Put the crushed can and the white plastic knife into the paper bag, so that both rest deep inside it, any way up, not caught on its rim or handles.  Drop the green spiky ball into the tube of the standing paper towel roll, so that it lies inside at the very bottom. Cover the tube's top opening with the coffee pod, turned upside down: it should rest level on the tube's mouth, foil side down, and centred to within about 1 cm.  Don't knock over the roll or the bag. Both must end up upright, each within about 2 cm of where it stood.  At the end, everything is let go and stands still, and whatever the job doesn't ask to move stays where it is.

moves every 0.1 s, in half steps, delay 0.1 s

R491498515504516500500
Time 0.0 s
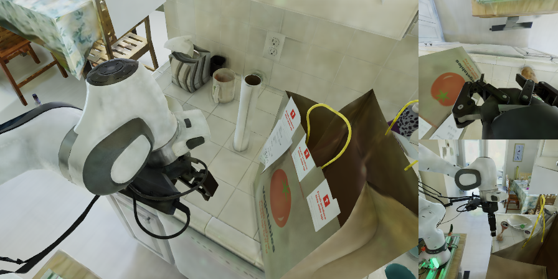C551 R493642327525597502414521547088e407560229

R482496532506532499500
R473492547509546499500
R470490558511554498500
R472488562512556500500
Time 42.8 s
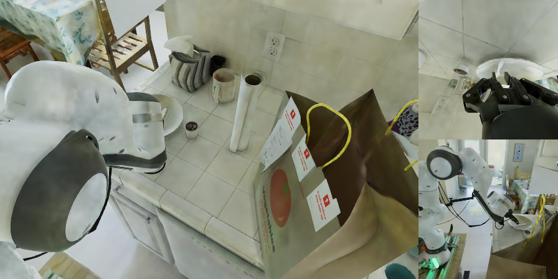C551 R457678410523574564403512520031e448560288

R495530508
R494528509
R492528510
R491528512
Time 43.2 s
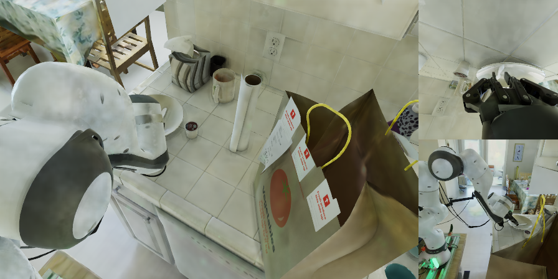C551 R457680409523574563403513521031e449561289

R491522512
R492524514
R492524514
R492520517
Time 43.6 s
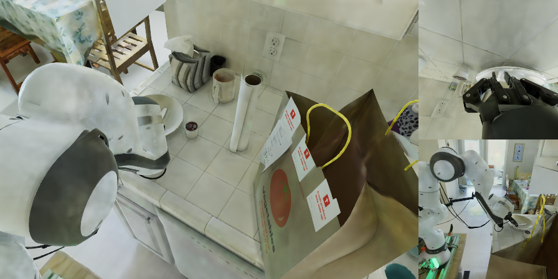C551 R457683409523574563403513521031e450561290

R492516517
R493512519
R493508519
R493508519
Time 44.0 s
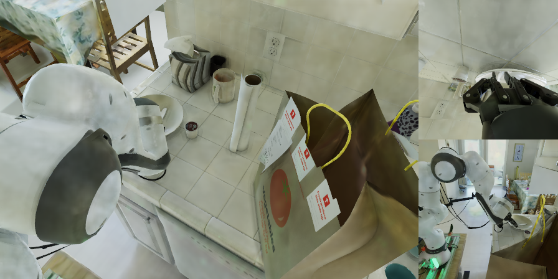C551 R457684409524574563403513521031e451562291

R493508519502500503469
R493508516502500503469
R497508511500500504472
R500506504499500503482
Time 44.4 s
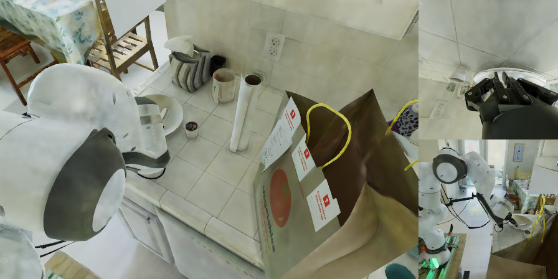C551 R456684411523574564403512521017e452563292

R504506500498500501486
R502506496498500501486
R501506494498500501486
R500506493
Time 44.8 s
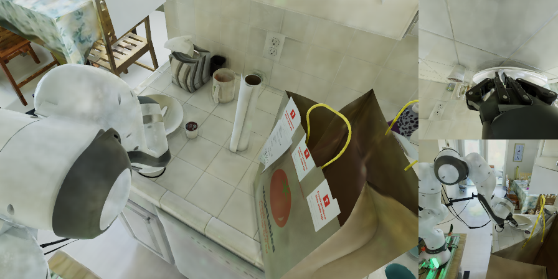C551 R456685412522573564403511521014e453563292

R500506493
R500504493
R500504493
R500504493
R500504493
R500504493
R500504493
R500504493
R500504493
R500504493
R500504493
R503462486496508498490
R506418480496516498490
R508372471497524495490
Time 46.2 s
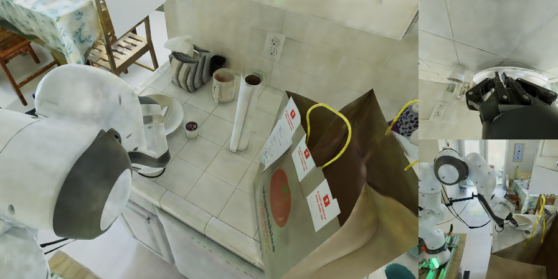C551 R456684412523575562403510524014e451562290

R511332465502526492490
R507354465505518490490
R515348456508518490490
R520354448507520493490
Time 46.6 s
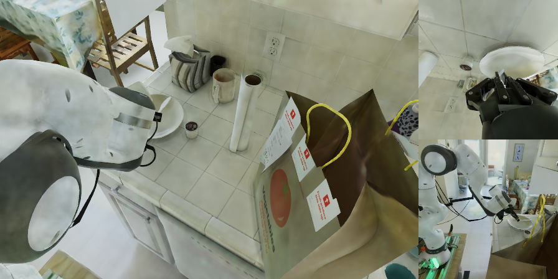C551 R458667410530576558407510535014e439556282

R519380455507516496490
R530368449508516497490
R539358441507516500490
R554348431506518506490
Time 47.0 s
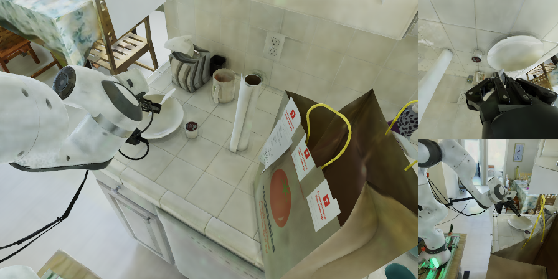C551 R463653405534576555411508544014e428553271

R540376443504512502490
R541378437503512505490
R545380432501512509490
R557370425500512512490
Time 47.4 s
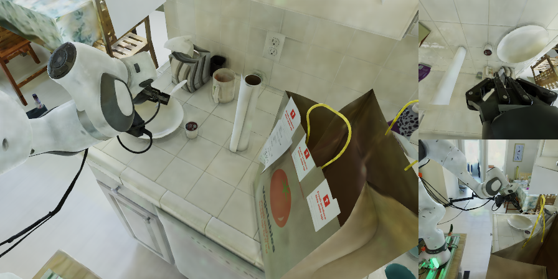C551 R473638398536577552414506551014e423552258

R565356422499512514490
R564350425499512517490
R562348429499512517490
R561350432500512519490
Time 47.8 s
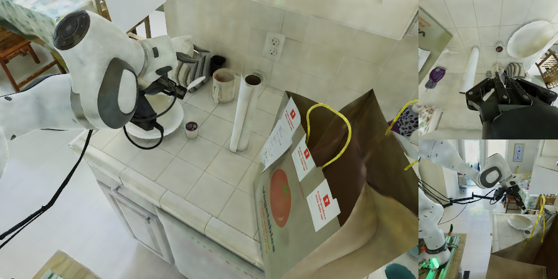C551 R485623387536580548418503558014e422553249

R561354434500512519490
R562358436500512519490
R564360437501512516490
R567360437501512516490
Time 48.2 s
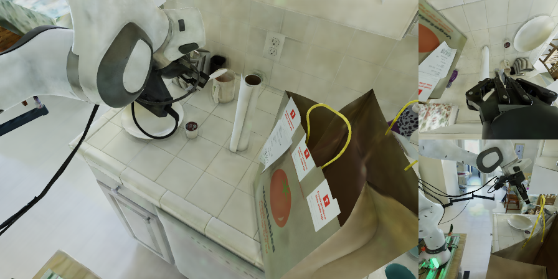C551 R499604375534584542425498566014e422554243

R571362435501514516490
R575362435501514516490
R579362437501516513490
R582364442501516513490
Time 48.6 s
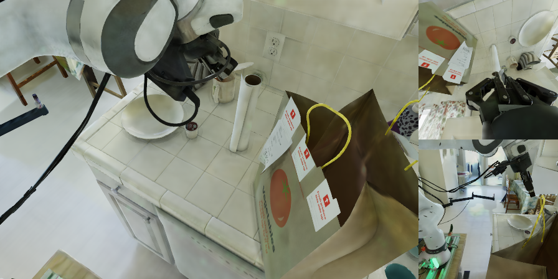C551 R509589365533587537431495572014e423554242

R586368445501518513490
R588372445499518514490
R587396451500516512490
R581420457500514512490
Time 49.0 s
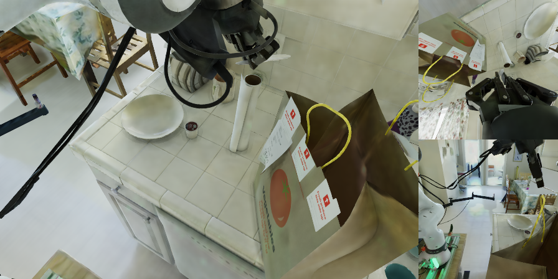C551 R525572353532589531442493581014e427553248

R577438462500514512490
R554452476501508509490
R554456474503508508490
R557456470503508508490
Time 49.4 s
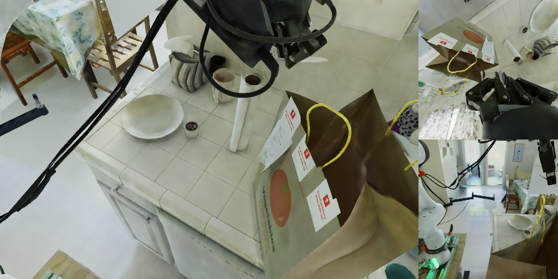C551 R536569346531591526449493586014e433552254

R566456462503510508490
R552458470504506507490
R555460471504506507490
R559460470503508508490
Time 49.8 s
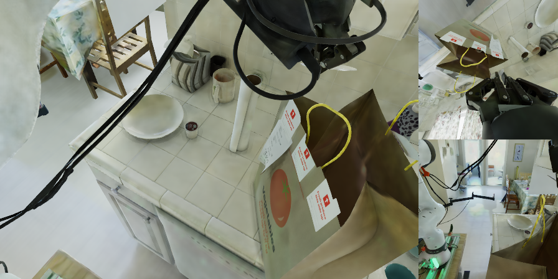C551 R546567340530593523455492589014e438552259

R570460464501510509490
R555462475501506506490
R543492490497504514490
R532522502492502521490
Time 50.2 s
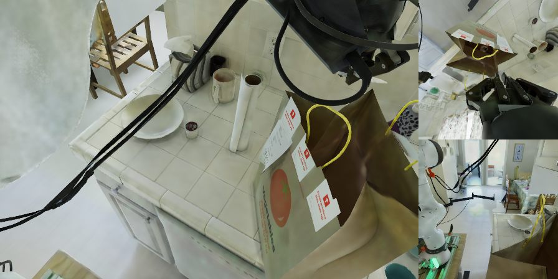C551 R555567333526595519461492592014e445554266

R525532506491500524490
R521546508490500525490
R514552508491498527490
R505558509491496527490
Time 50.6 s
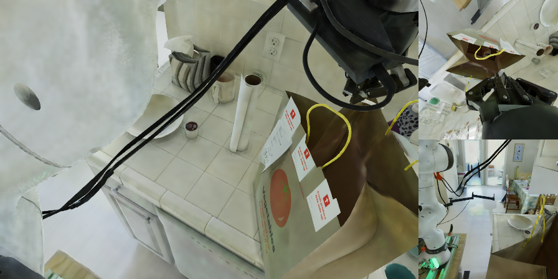C551 R558577333514598512465494593014e452557273

R501532509495496519490
R501528502495496515490
R500520496498496513490
R496518490498496513490
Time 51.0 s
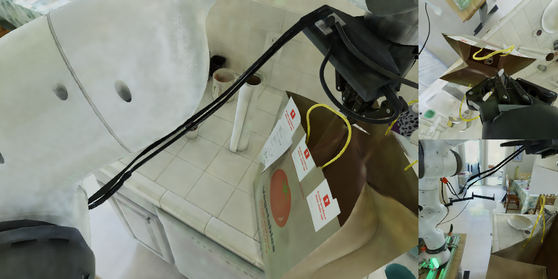C551 R560590332502600504466496594014e460560278

R498516489500498512490
R497510492501498509490
R497502495503498505490
R494494499505496504490
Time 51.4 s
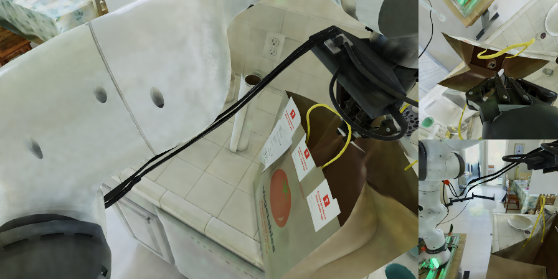C551 R561596329496600501467498594014e462562280

R491490501507496503490
R490490499507496503490
R488490500507496503490
R488492500507496503490
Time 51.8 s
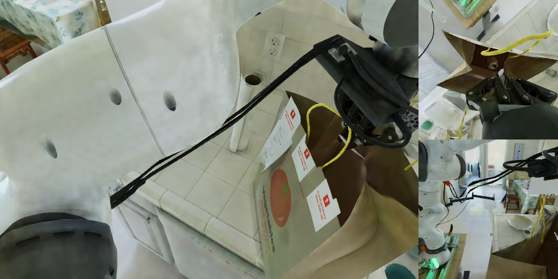C551 R562599327494600500468498595014e463563280

R488490500507496503490
R488486503506496501490
R487482506507496500490
R486478508507496500520
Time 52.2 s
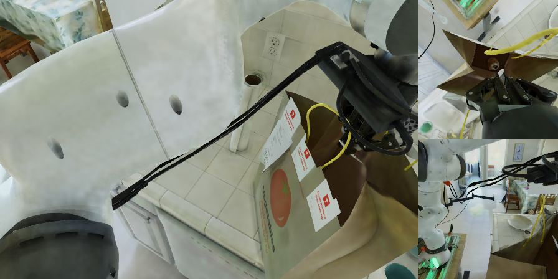C551 R562601326493600499468499595014e464563280

R486476508507496500520
R486474508507496500520
R486474508507496500512
R488474507506498499500
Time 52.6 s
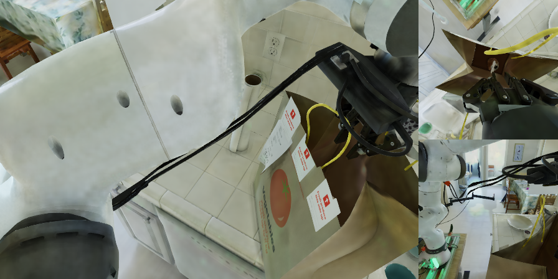C551 R562601326493600500467498595033e463563280

R490478506
R491484505
R493492504
hold
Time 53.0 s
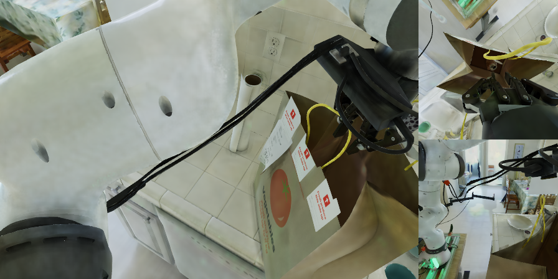C551 R561597327493600502466496594035e462562279

R501504502
R502506499
R503506498
R502506499
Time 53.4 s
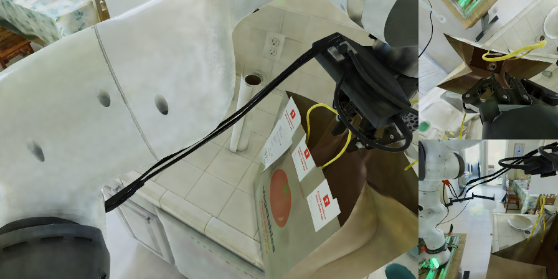C551 R560597327493600502466496594035e462562279

R503506501
R503506501
R503504501
hold
hold
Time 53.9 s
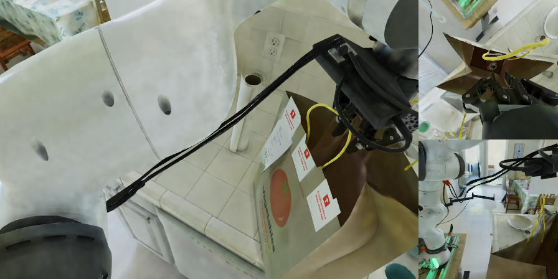C551 R561598327493600502466496594035e462562279

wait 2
R498466523512512500500
R493434546522524501500
R476406571530536503500
R462394582531542504500
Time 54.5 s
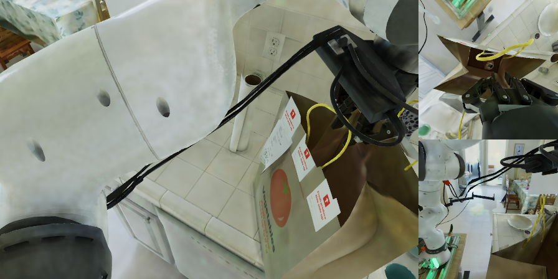C551 R560594331493599508472490596035e462562279

R454414585529542505500
R451436584526538508500
R452456582523534507500
R447474582523532507500
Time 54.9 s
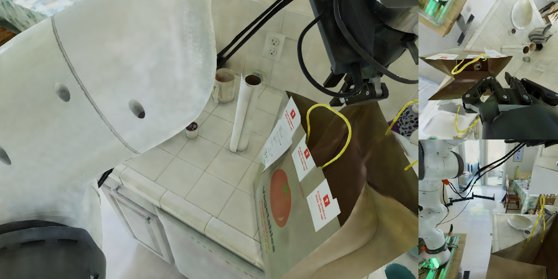C551 R554582343494597524492476597035e461561279

R439488580522532510500
R431498575523530514500
R413506554519530519500
R401512530514530522500
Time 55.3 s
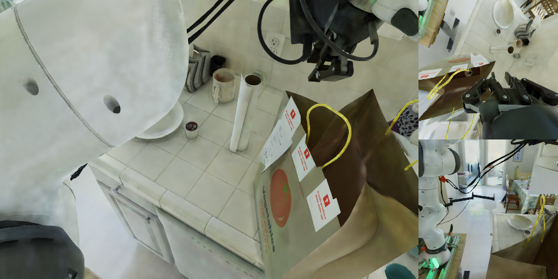C551 R547579355494594533507467594035e455558276

R392516515510530524500
R393526521510530524500
R398536533513530525500
R408544541515530524500
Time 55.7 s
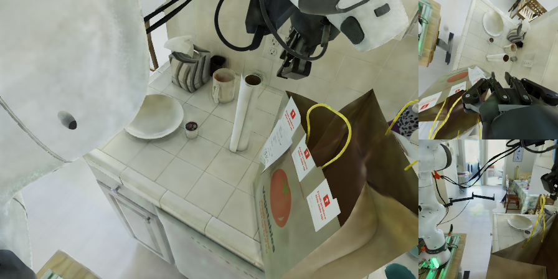C551 R534581359489592538524465591035e448555270

R413552549518530522508
R418554550520530518508
R419554552524530516506
R424560549524530516504
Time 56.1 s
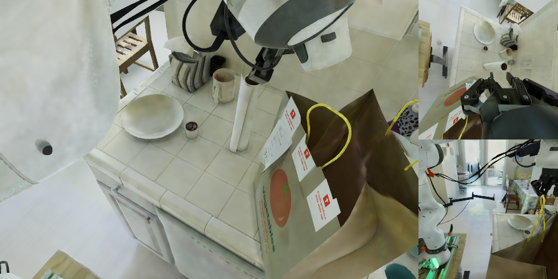C551 R524588367485587547540462583043e441553264

R431568545522528517500
R438576541520528518500
R455560526516522514500
R457562522514522515505
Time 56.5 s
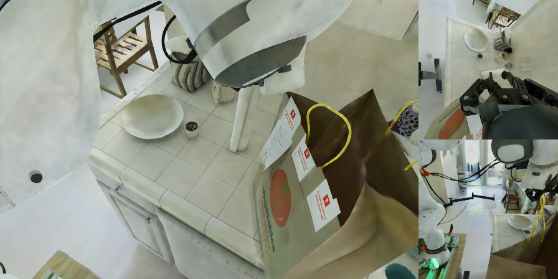C551 R516600376484580558555458573047e436552259

R457562522515524517505
R453570527517526520505
R461554517514520515500
R459558514512520516506
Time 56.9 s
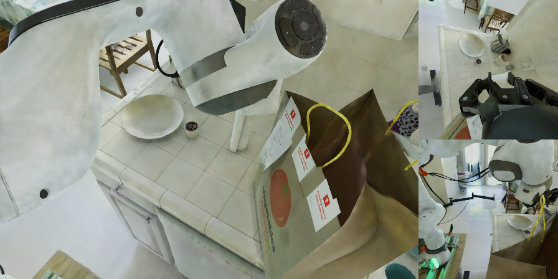C551 R512608380483575564564459565052e434552257

R456558513514522519505
R452564513515524521505
R453574515515524521504
R456582516515524521505
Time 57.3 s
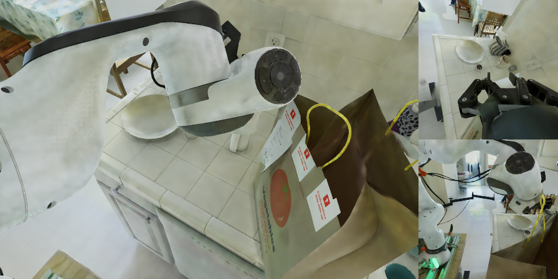C551 R506620384482568571576464554058e433552256

R461584517517524520500
R473562510512518512500
R478566514512516512505
R479568523512518512505
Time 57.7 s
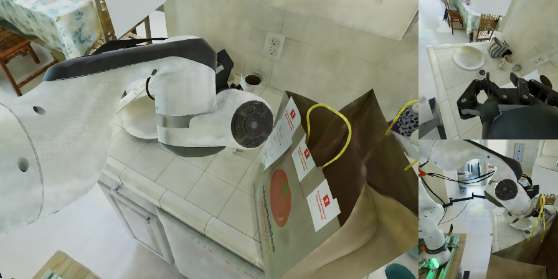C551 R501630386482562577584469544062e434552257

R478580530514520515500
R484570524509516511500
R482574525507514512500
R482574528508516514500
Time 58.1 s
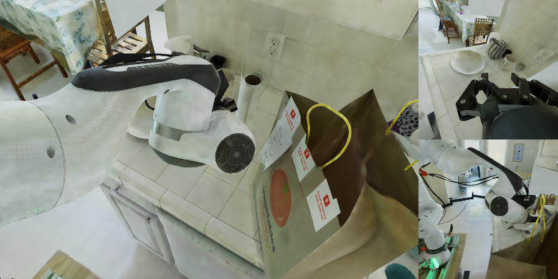C551 R497641390484554582591476534067e436552262

R479580531511520517500
R484568524507516512500
R483576522506516513500
R481578523507518515500
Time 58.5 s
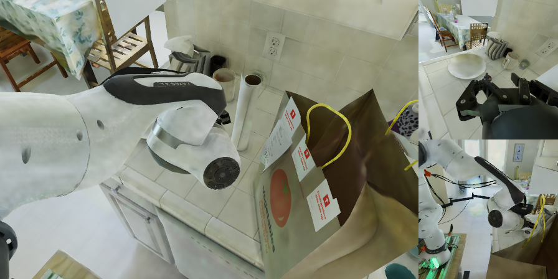C551 R494650394486548586595483525067e438553268

R477582524508518516500
R480568517506514513500
R480562517507510512500
R483550515508510509500
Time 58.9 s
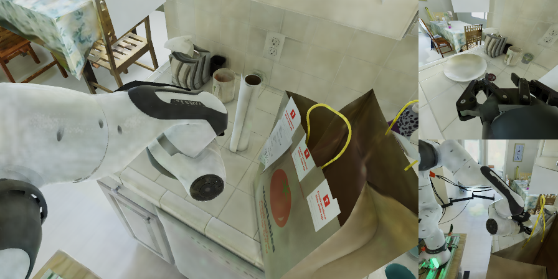C551 R492661397490545589598491516067e441555275

R483542515508508509500
R484538512507508507500
R483532511506506506500
R485526509505504504500
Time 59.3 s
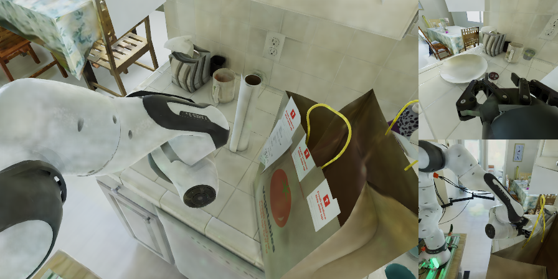C551 R490668399493541591600497509067e443556281

R485524507505502504500
R487520506504502502500
R487520506504504502500
R487520506504504502500
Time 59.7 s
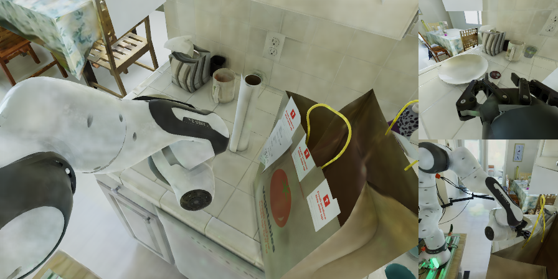C551 R489671400494539592600499507067e444557284

R486516504
R488510503
R491506501
R493502500
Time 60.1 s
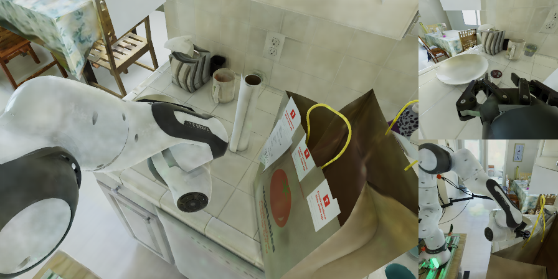C551 R488673401495539592600501506067e444558285

R493500500
R493500500
R493502500
R494502499
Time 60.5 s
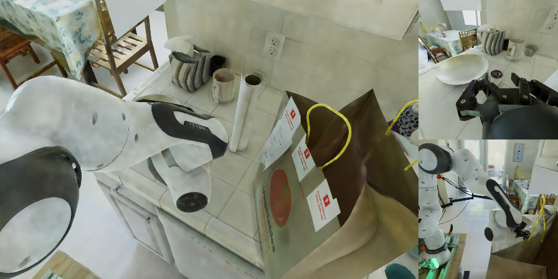C551 R488672401495538592600500506067e444558285

R498502497
hold
hold
hold
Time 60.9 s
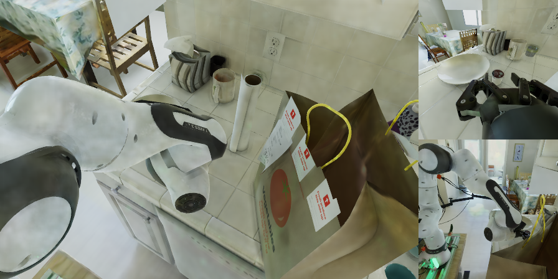C551 R487673401494538592600500506067e444558285

hold
hold
hold
hold
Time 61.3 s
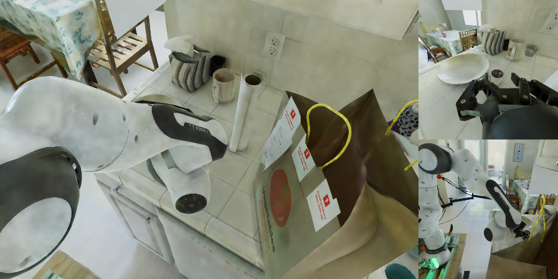C551 R487673401495538592600500506067e444558286

hold
R497518511
R496534521
R498546527
R501542525
R506538529
R507532531
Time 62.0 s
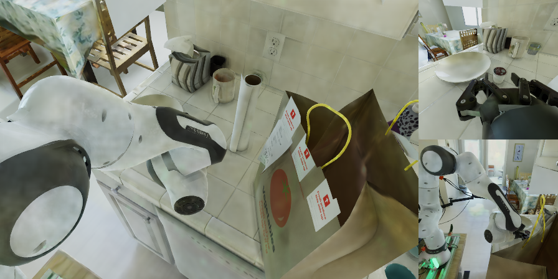C551 R486678402494537593600500506067e445560289

R507528531
R508524528
R507522526
R506522525
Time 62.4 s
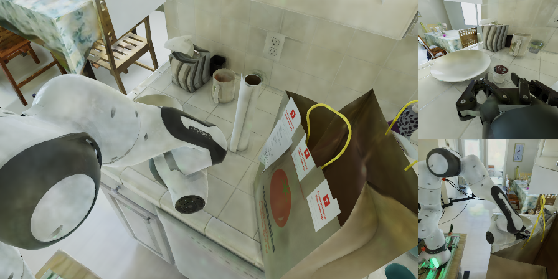C551 R486681405494537593600500506067e447562293

R506522525
R504522526
R505518523
R505514520
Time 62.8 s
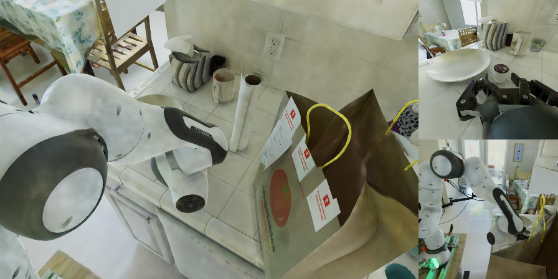C551 R486683406494537593600500506067e447563295

R505510516
R504506514
R504504514
R503504512
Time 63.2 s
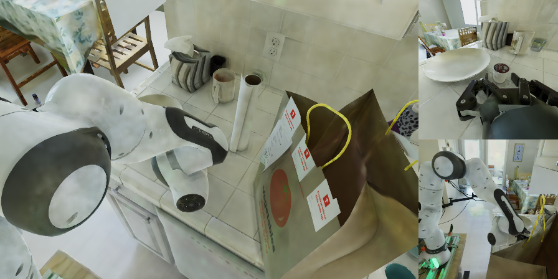C551 R486684407494537593600500506067e448564296

R502504511
R500506507500500500460
R499506506498500501460
R499504503498500501460
